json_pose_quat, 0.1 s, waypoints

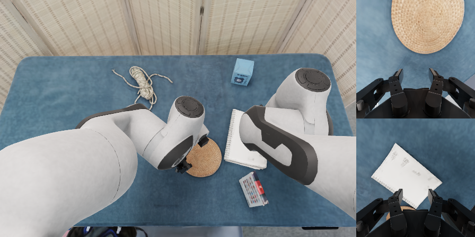R 505 -250 133, 0 0 -100, -86 -50 0, 54. L 408 38 68, -17 13 -98, -77 -64 5, 54. Camera 226 0 867, 40 4 -92, 7 -100 -1
{"right": {"position": [0.505, -0.250, 0.133], "rotation": [0.002, 0.867, -0.498, -0.001], "gripper": 0.054}, "left": {"position": [0.408, 0.038, 0.068], "rotation": [0.023, -0.900, 0.423, 0.107], "gripper": 0.054}}

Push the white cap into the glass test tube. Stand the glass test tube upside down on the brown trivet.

{"right": {"position": [0.504, -0.248, 0.133], "rotation": [0.002, 0.865, -0.501, -0.002]}, "left": {"position": [0.393, 0.081, 0.096], "rotation": [0.021, -0.898, 0.433, 0.082]}}
